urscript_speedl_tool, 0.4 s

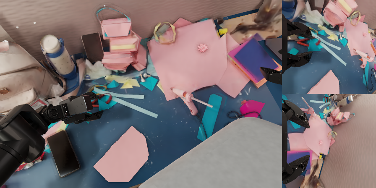R 412 639 369, -52 59 62, 77 0 64, 92. L -162 829 277, 50 76 40, 29 29 -91, 46. Camera 873, 0 93 36, 100 0 0

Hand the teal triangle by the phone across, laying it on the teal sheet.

speedl(in_tool([0.000, 0.000, 0.000, 0.00, 0.00, 0.00]), a=5) # right
rq_move(0) # right
speedl(in_tool([0.011, -0.005, -0.014, 0.00, 0.00, 0.00]), a=5) # left
rq_move(138) # left
